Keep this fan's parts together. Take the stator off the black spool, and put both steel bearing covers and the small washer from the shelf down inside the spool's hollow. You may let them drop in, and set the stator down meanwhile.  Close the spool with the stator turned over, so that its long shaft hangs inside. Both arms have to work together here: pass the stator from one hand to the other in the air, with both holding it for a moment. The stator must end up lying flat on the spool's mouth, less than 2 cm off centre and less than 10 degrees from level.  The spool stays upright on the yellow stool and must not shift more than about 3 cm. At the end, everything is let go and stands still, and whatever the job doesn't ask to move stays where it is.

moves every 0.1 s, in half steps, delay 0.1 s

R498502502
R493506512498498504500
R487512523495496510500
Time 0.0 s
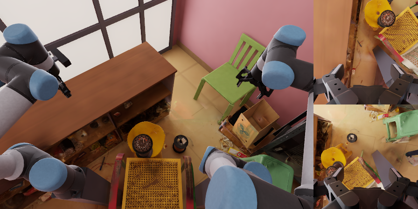C559 R602664365500600501573500432085 L401665367501600501572500431085

R476520541491492516500
R463532556487488523500
R450544573482486529500
R437556587480482535500
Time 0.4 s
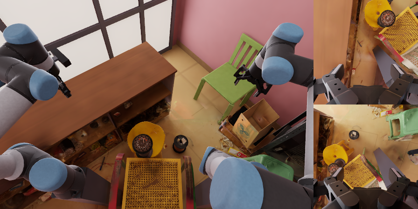C559 R600666370495600498575503434085 L401665367501600501572500431085

R425570600476482541500
R410584611471480547500
R396600619467480550500
R379616624465480554500
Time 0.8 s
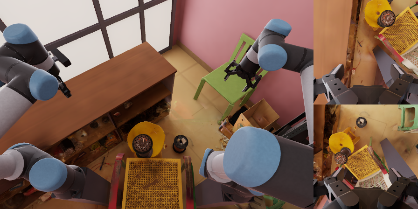C559 R592674382480597488579509439085 L401665367501600501572500431085

R365634625461482558500
R351654624459484560500
R337672620455486560500
R371640587463490546500
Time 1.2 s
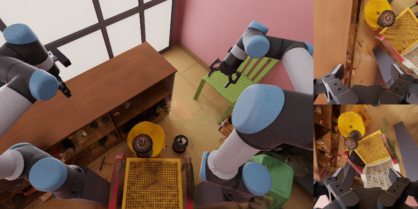C559 R576689397459587472580519443085 L401665367501600501572500431085

R362654579462492544500
R352672568460494544500
R332700563453496548500
R363666545462498538500
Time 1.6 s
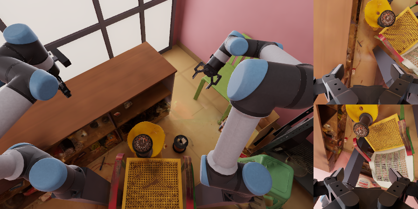C559 R560707408445572457578526443085 L401665367501600501572500431085

R352686534460500538500
R343704520456502538500
R375666511464502528500
R360692499460504530500
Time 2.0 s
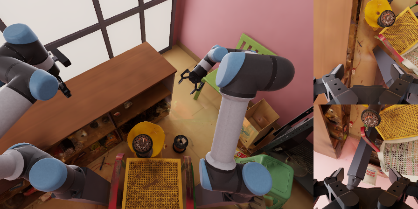C559 R542729413435553446574528439085 L401665367501600501572500431085

R353712482458506528500
R381672480465506522500
R370696463461508522500
R367714445459510520500
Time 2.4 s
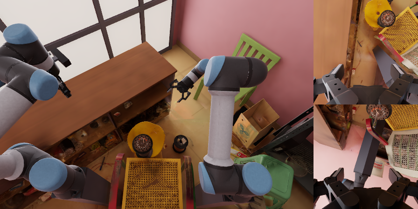C559 R526752413428537441569527433085 L401665367501600501572500431085

R392672452467508514500
R387692434463510514500
R386704418463510512500
R383720400459512512500
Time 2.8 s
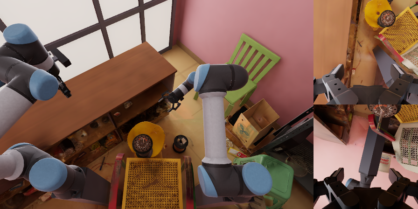C559 R512774408424523439565521427085 L401665367501600501572500431085

R408676415468510508500
R415676405468510506500
R423670398470510504500
R426670390470510504500
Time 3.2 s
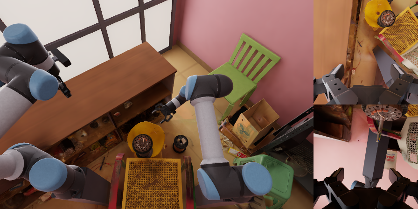C559 R500797398421511440561513422085 L401665367501600501572500431085

R432664388470510502500
R444646395474510501500
R457620410478508501500
R470588430484506499500
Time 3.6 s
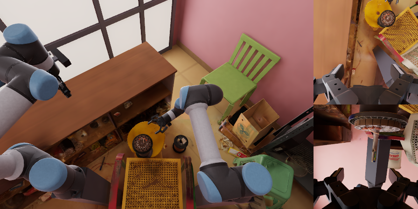C559 R492816386418503443557505418085 L401665367501600501572500431085

R480558453490504499500
R490534469494502500500
R493518482
R497510488
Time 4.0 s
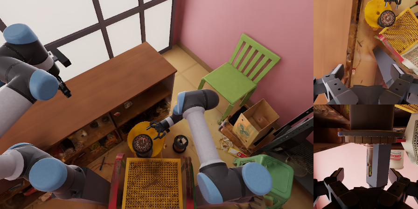C559 R489824380417501444556501417085 L401665367501600501572500431085

R498506492
R498504492
R500502494
R500502496
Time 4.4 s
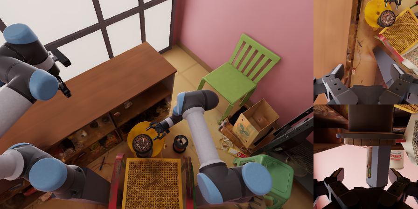C559 R488825379417500444556501417085 L401665367501600501572500431085

hold
hold
hold
hold
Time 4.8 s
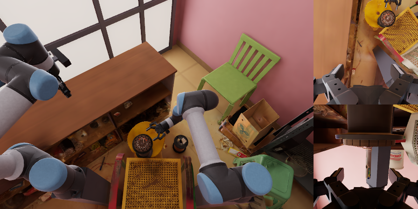C559 R488825378417500444556500417085 L401665367501600501572500431085

hold
R469496478
R413490433
R389486410
R400486421
R429488444
R460490470
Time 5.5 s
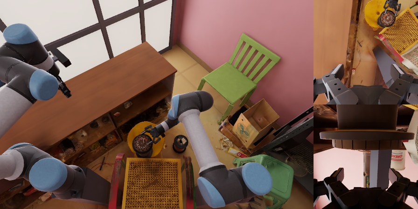C559 R478825369417500444556500417085 L401665367501600501572500431085

R479492487
R490492497
R496494502
R500494506
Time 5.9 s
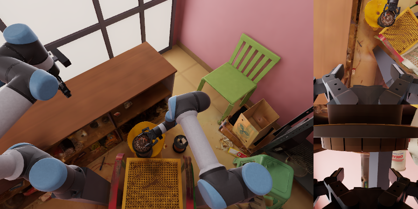C559 R474824366417500444556500417085 L401665367501600501572500431085

R502498506
R502498504
R504500504
R504502502
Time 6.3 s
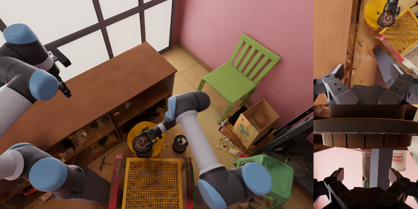C559 R474824366417500444556500417085 L401665367501600501572500431085

hold
hold
hold
hold
hold
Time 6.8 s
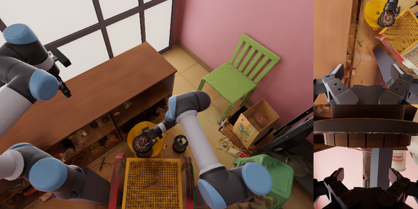C559 R474824367417500444556501417085 L401665367501600501572500431085

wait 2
R500502496498500500460
R500502496498500500460
R498502498498500500460
hold
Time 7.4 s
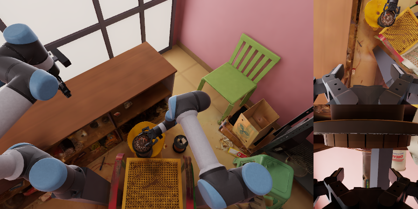C559 R474824367417500444556500417081 L401665367501600501572500431085

R498500500500500500460
R498500500500500500460
R500498500500500500460
R500498500500500500460
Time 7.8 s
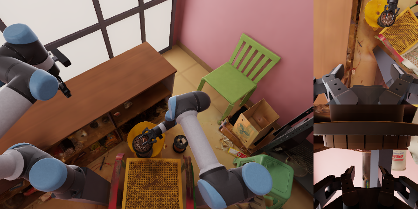C559 R474824367417500444556500417043 L401665367501600501572500431085

R500498500500500500460
R500500500500500500472
R500500500500500500485
R500500500500500500485
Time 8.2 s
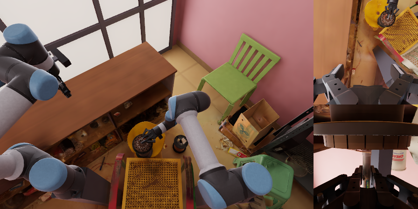C559 R474824367417500444556500417015 L401665367501600501572500431085

R500488500500500500485
R500476500
R500468500
R500458502
R500452504
R498450506
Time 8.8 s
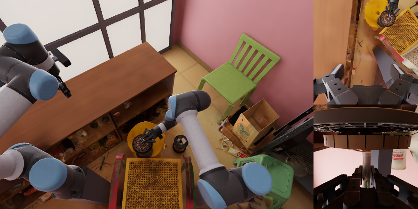C559 R474821366417499444556499417015 L401665367501600501572500431085

R498460506
R498470506
R498480506
R498488506
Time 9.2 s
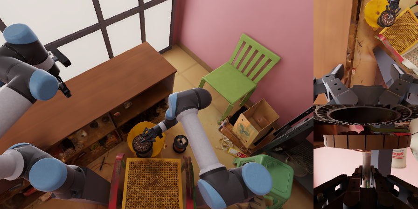C559 R474817366417499444556499417015 L401665367501600501572500431085

R498490506
R498492508
R500492506
R500494506
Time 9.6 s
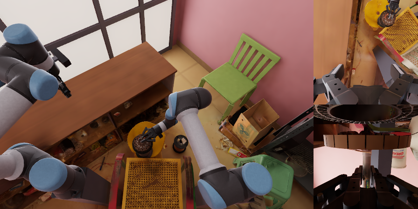C559 R474816366417500444556499417015 L401665367501600501572500431085

R500496504
hold
hold
hold
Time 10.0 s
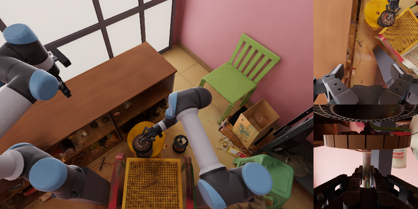C559 R474815367417500444556500417015 L401665367501600501572500431085

hold
R544504538
R644504616
R753504680
R736504661
R686504618
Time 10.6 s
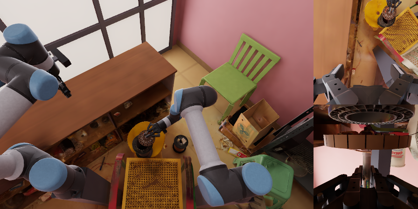C559 R487815378417500444556500417015 L401665367501600501572500431085

R669504591
R615504554
R580506534
R547506517
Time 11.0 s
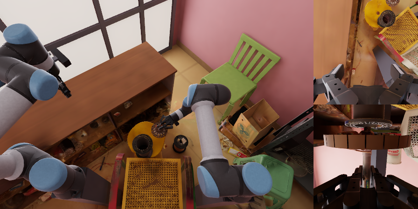C559 R508815392417500444556500417015 L401665367501600501572500431085

R524506505
R510506499
R504506496
R502506496
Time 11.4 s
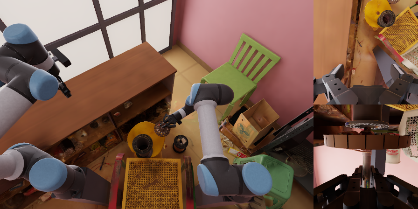C559 R513815393417500444556500417015 L401665367501600501572500431085

R500504496
R500504496
hold
hold
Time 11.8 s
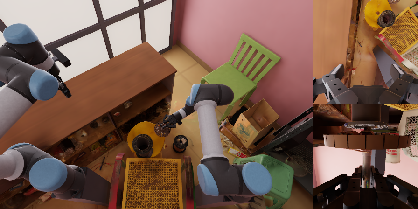C559 R513816393417500444556500417015 L401665367501600501572500431085

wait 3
L502504504
L507512516
L518528533
L529548556
L542570578
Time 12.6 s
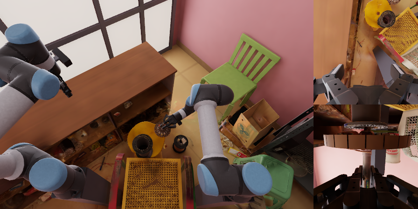C559 R513816393417500444556500417015 L402666369501600501572500431085

L553596597
L560622611
L568648622
L569674626
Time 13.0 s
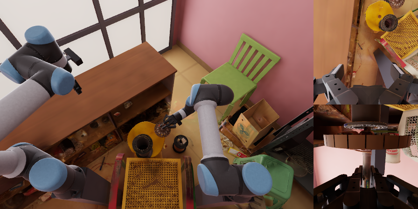C559 R513816393417500444556500417015 L408676380501600501572500431085

L571700626
L568724620
L551680587
L546694577
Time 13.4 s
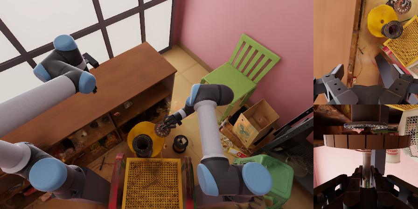C559 R513816393417500444556500417015 L416699395501600501572500431085

L541710564498500498500
L539740556
L528694540
L523710525
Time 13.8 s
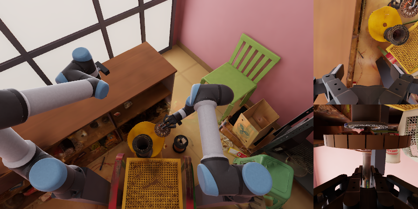C559 R513816393417500444556500417015 L422723404502600501572499431085

L515720511
L508740494
L501754478
L492754460
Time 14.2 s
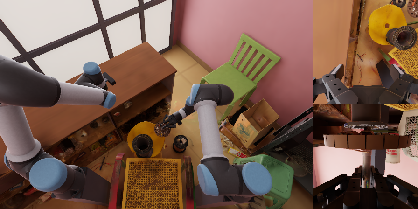C559 R513816393417500444556500417015 L424749406502600501572499431085

L483744443
L476728431
L468706422498500500500
L466684416
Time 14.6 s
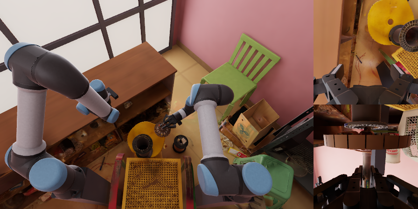C559 R513816393417500444556500417015 L422779401502600501572499431085

L464660416
L466634420
L468610428
L473584438
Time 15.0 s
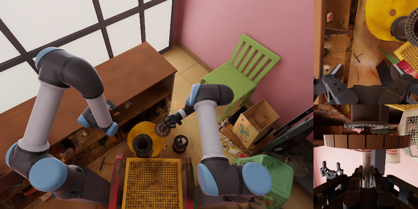C559 R513816393417500444556500417015 L418799392502600500572498431085

L480560455
L488538469
L493522482
L497512490
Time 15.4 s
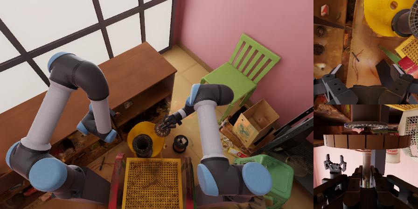C559 R513816393417500444556500417015 L415807386502600500572498431085

L498506494
L500502496
hold
hold
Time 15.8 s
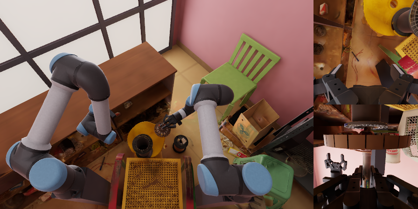C559 R513816393417500444556500417015 L415808385502600500572498431085

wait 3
L502506506500498498500
L501526514502498492500
L503556526505498484500
L498594538507498476500
L492630546514498467500
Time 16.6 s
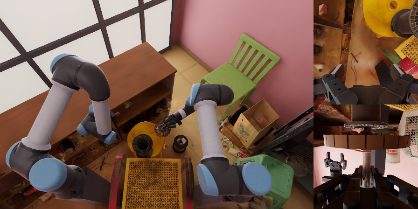C559 R513816393417500444556500417015 L415811386505600500572497431085

L482662545518498461500
L470686534524500455500
L457700516529500453500
L446704491535502454500
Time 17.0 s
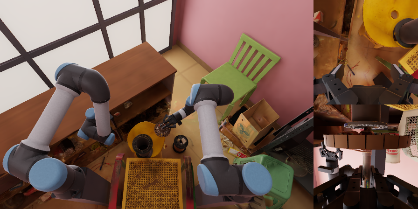C559 R513816393417500444556500417015 L414828391520598507572490431085

L438698465538504456500
L435682438540504460500
L438662417540504464500
L447634405538504470500
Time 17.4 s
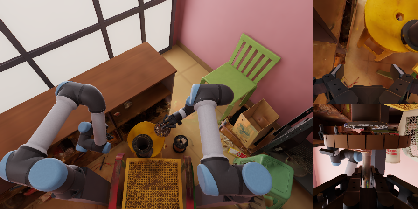C559 R513816393417500444556500417015 L408852389538590520569487429085

L457606408533504476500
L468574424527502483500
L479548447519502489500
L488526467510500495500
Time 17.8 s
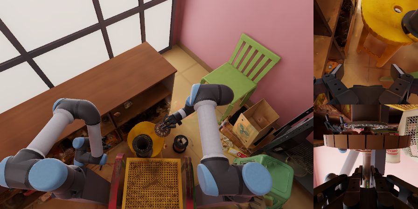C559 R513816393417500444556500417015 L402866379548582531566489426085

L493514482506500496500
L496508492
L496504496
L498502498
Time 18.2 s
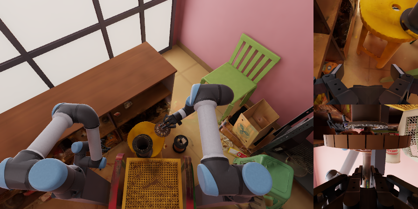C559 R513816393417500444556500417015 L401868376550580534566490426085

hold
hold
hold
hold
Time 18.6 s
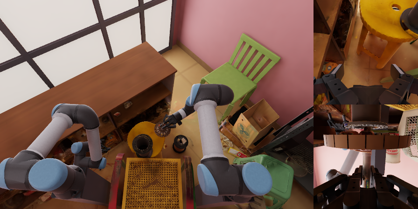C559 R513816393417500444556500417015 L401868375550579534566491426085

hold
L500504504
L497514516
L496530536504498498500
L491546558506498494500
L488562583508496492500
L480574605513496489500
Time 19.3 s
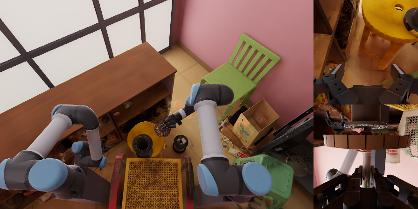C559 R513816393417500444556500417015 L401871379550579536566491426085

L473580627515494487500
L464580644517494487500
L454574658519492485500
L443564667521492485500
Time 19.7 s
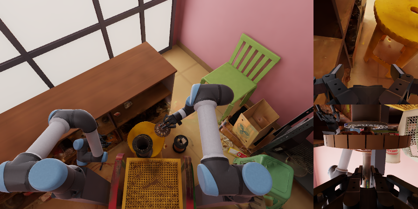C559 R513816393417500444556500417015 L398881393553574542568492427085

L433552671521492487500
L425536668521494487500
L417520662521494487500
L414504652521494489500
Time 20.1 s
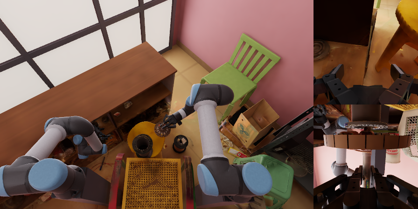C559 R513816393417500444556500417015 L390887414556566550570495428085

L415490636521496489500
L418480618519496491500
L425476598516496493500
L438476577512496495500
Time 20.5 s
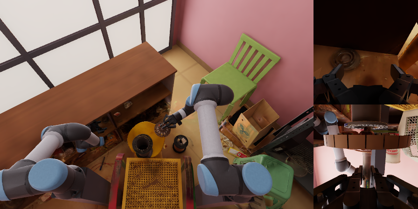C559 R513816393417500444556500417015 L380887431558559556571498430085

L453480556510498497500
L470486534506498498500
L483492519
L491496510
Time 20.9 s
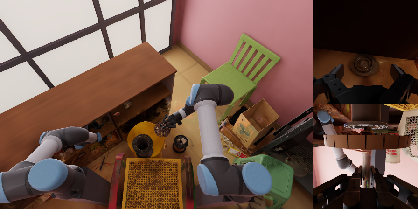C559 R513816393417500444556500417015 L374885439558556560572500430085

L496500504
hold
hold
hold
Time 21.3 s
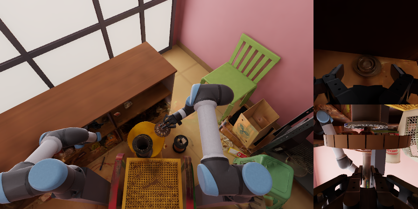C559 R513816393417500444556500417015 L373884440558555560572500431085

hold
L509514511494500506500
L530542536479500517500
L551570557466500530500
L557574561464500534500
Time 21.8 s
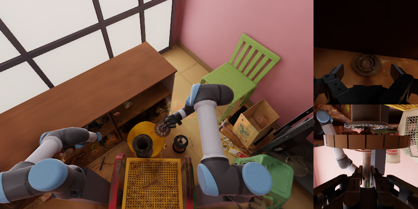C559 R513816393417500444556500417015 L374887440556559558572500431085

L547556553472502529500
L532534538483502521500
L519514525491502512500
L509502519498500506500
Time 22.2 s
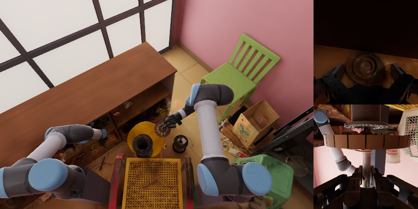C559 R513816393417500444556500417015 L380895445549572549572499431085

L505494516
L501492514
L501492512
L500492508
